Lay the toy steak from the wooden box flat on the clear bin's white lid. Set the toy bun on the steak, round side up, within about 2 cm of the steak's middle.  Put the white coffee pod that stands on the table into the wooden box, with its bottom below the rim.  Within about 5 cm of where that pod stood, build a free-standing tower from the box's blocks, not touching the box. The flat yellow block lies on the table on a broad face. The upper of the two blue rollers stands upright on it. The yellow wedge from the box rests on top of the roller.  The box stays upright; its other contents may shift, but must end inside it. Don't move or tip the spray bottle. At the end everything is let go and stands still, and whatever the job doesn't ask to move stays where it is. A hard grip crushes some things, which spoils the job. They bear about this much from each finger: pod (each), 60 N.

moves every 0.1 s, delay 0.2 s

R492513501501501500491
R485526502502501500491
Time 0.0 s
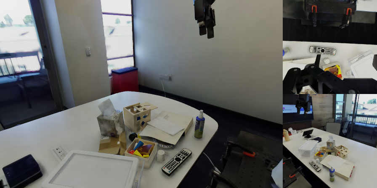C522 R557508393510596473439485423088e627443321

R478538503503502501493
R481533501
R479534500502503500500
R477534500502503501500
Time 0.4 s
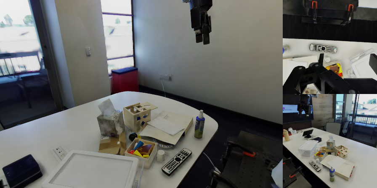C522 R553515395510596475439486422079e626443322

R474538500503504502500
R479530499502504501500
R479532499502504501492
R477534500502504502492
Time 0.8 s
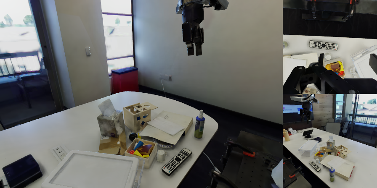C522 R548525396509597477438488423079e623442324

R474538501502504502494
R480530500502504501500
R479532500502504501500
R477534500502504501500
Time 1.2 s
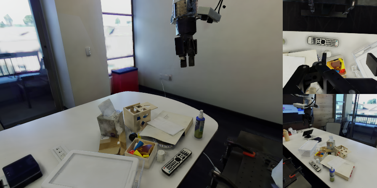C522 R542535397508597479437489423070e619442327

R474538500503504502500
R479530499502503501500
R479532500502503501491
R477534501502504502491
